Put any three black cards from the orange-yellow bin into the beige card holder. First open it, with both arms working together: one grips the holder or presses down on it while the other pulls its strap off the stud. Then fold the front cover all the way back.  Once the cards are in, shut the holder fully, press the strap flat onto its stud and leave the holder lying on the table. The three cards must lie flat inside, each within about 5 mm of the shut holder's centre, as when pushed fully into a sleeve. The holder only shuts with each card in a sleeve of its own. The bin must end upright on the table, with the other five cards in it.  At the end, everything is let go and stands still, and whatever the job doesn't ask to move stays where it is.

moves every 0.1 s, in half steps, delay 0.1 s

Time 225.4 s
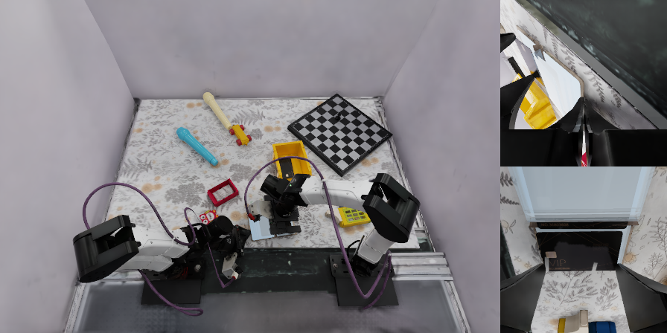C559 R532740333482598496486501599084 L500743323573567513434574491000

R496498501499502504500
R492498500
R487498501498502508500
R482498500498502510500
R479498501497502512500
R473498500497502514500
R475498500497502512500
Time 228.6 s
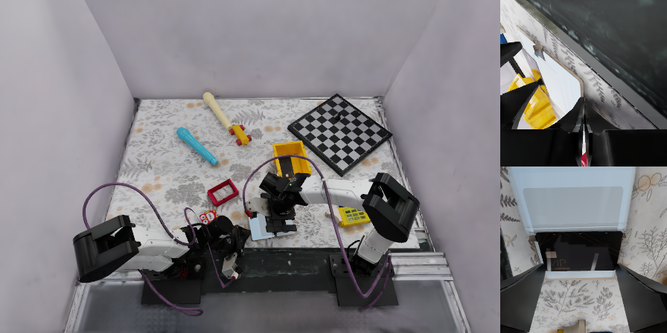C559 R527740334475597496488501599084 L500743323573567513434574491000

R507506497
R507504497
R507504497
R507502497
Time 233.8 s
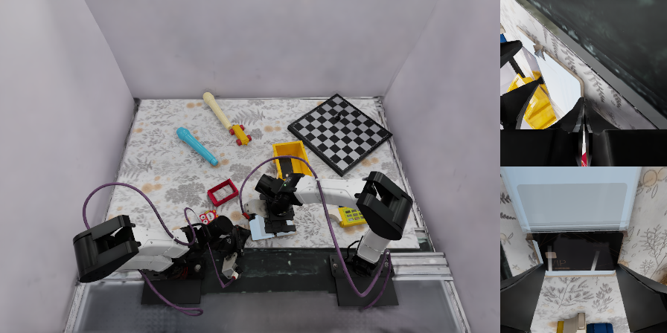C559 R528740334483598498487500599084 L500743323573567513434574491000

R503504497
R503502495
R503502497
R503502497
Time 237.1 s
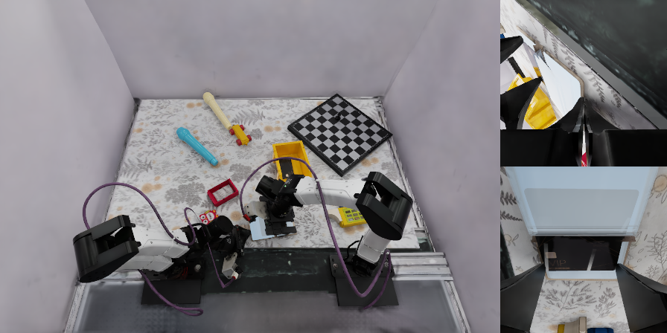C559 R528741333481598495485502599084 L500743323573567513434574491000

R492496506
R493496505
R493496505
R495496505
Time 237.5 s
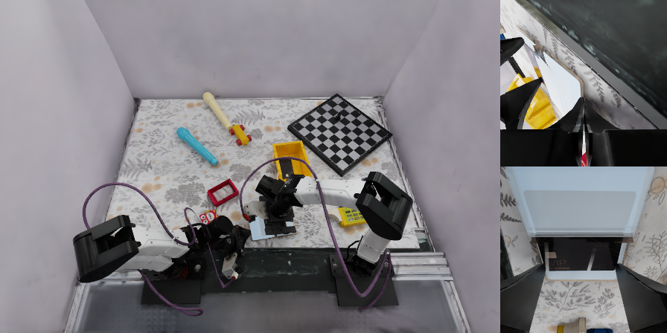C559 R527741333481598495485502599084 L500743323573567513434574491000

R495498503
R497498503
hold
hold
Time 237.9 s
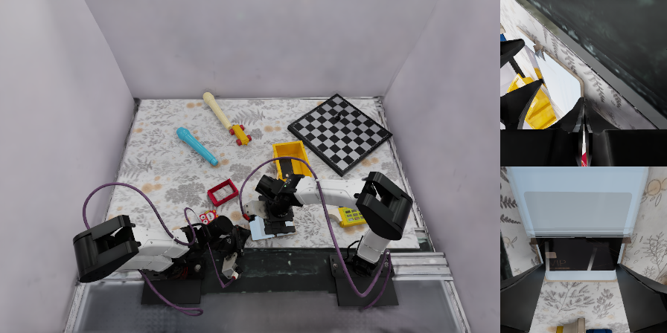C559 R527741334480598496485501599084 L500743323573567513434574491000

R498498502
R494498501
R494500501502500502500
R494502499
R497504497
R495504495502500500500
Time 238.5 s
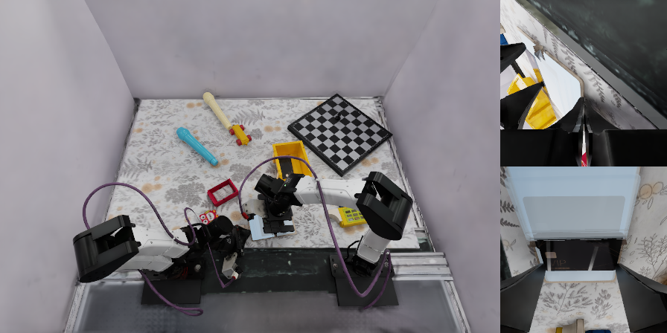C559 R526741334479598497486500599084 L500743323573567513434574491000

R497504495
R497504493
R501504494
R501504494
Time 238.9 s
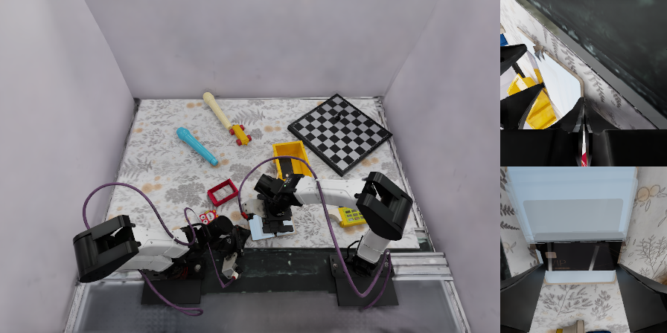C559 R525740334478597497486500599084 L500743323573567513434574491000

R501504494
R501504494
R503504497
R503504497
R503504497
R505504497
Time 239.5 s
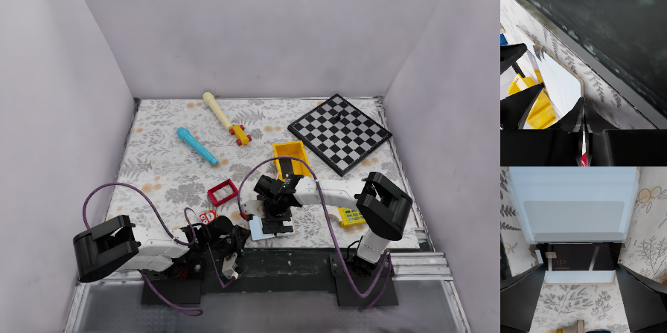C559 R525740334478598498486499599084 L500743323573567513434574491000

R504504499
R504504499
R502502498
R502502498
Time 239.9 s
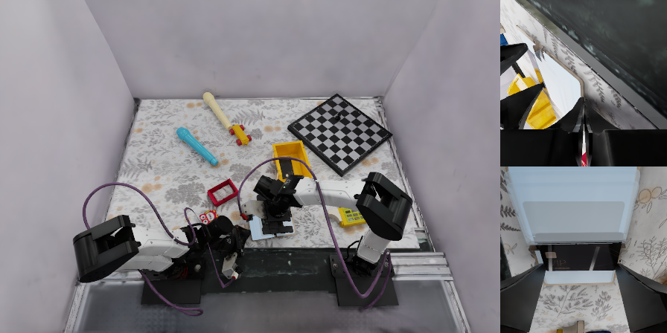C559 R525741334478598498486499599084 L500743323573567513434574491000

R504502499
R504502499
R502500498
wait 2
R509500498497500497500
R515500497495502495500
R521500499495502495500
R525500498494504492500
R533498497494502492500
R537494498493502494500
R541488501495500497500
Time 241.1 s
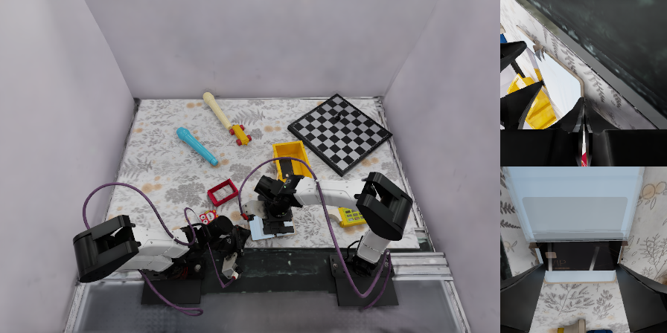C559 R526741334479598497487500599084 L500743323573567513434574491000

R542482504494496499500
R551482503496494501500
R561484504496494499500
R575490503495494497500
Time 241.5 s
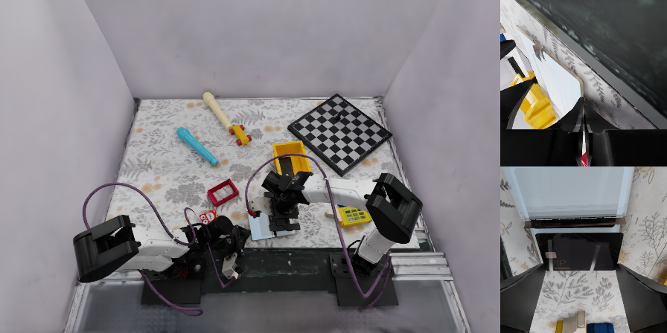C559 R532738335478598497488500599084 L500743323573567513434574491000

R577492503495494497500
R560496499495494497500
R554502496493494496500
R546508494493492496500
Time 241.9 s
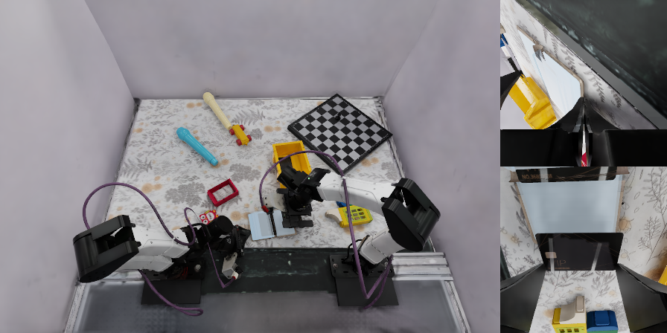C559 R542737337478597498489499599084 L500743323573567513434574491000

R545512494493494496500
R540514495495496497500
R530514495494496499500
R524514495496494499500
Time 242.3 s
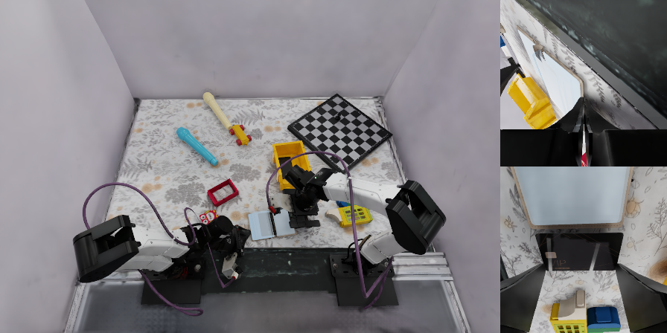C559 R547738337479598497488501599084 L500743323573567513434574491000

R519514498496496499500
R516512502
R510514502
R506516501
